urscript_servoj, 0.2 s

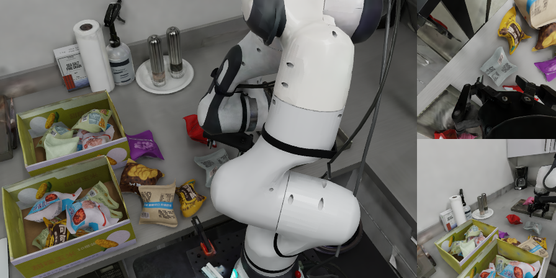R joints -41 24 21 -151 -8 173 30, 405 -85 105, 4 14 -99, 69 71 13, 87. Camera -301 267 1103, 59 -25 -76, -40 -92 -1
servoj([-0.7196, 0.4211, 0.3721, -2.6274, -0.1425, 3.0191, 0.5321])
rq_move(1)

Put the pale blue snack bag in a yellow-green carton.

servoj([-0.9848, 0.5607, 0.5563, -2.5311, -0.2531, 2.9451, 0.1303])
